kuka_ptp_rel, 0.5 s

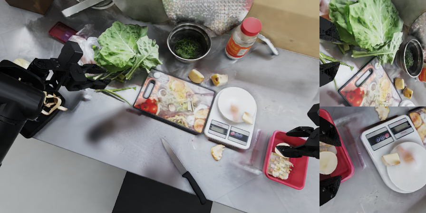R joints -93 -65 100 -105 -48 55 42, 455 -295 86, 9 26 -96, 89 -46 -5, 62. L joints 2 58 12 -111 23 53 -48, 481 396 109, 53 -40 -75, -64 -76 -4, 41. Camera 234 96 771, 28 9 -95, 32 -95 0

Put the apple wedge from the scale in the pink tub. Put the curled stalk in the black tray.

R: PTP_REL {A1 2.97, A2 9.46, A3 -5.98, A4 2.89, A5 -0.20, A6 6.44, A7 -2.04}
R: GRIP(59.5)
L: PTP_REL {A1 -22.92, A2 8.62, A3 -26.66, A4 17.26, A5 -13.72, A6 -13.73, A7 -18.53}
L: GRIP(36.6)
